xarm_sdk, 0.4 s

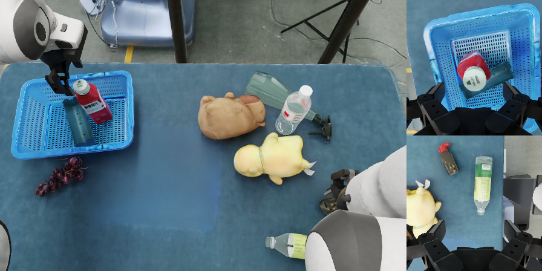R 328 -259 294, -2 1 -100, -100 1 2, 85. L 666 357 213, -2 0 -100, -100 -1 2, 85. Camera 245 -33 860, 39 5 -92, 6 -100 -2
right.set_servo_cartesian([328.0, -258.8, 294.0, 178.6, 0.4, -90.8])
right.set_gripper_position(849)
left.set_servo_cartesian([666.4, 356.9, 213.3, 178.7, 0.2, -89.5])
left.set_gripper_position(850)

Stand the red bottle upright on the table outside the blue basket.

left.set_servo_cartesian([666.7, 351.3, 179.2, 179.6, 0.3, -89.6])
left.set_gripper_position(810)
